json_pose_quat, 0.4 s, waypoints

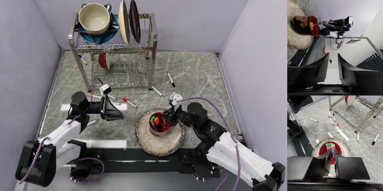R 171 -103 184, 54 77 -34, 81 -58 -2, 10. L 143 99 233, 1 -100 0, 0 0 100, 33. Camera -184 8 956, 51 -2 -86, -1 -100 2
{"right": {"position": [0.171, -0.103, 0.184], "rotation": [0.270, -0.732, -0.368, -0.506], "gripper": 0.010}, "left": {"position": [0.143, 0.099, 0.233], "rotation": [0.708, 0.706, 0.006, 0.004], "gripper": 0.033}}

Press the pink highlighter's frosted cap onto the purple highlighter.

{"right": {"position": [0.176, -0.100, 0.134], "rotation": [0.272, -0.720, -0.366, -0.524], "gripper": 0.000}, "left": {"rotation": [0.708, 0.706, 0.007, 0.003], "gripper": 0.034}}
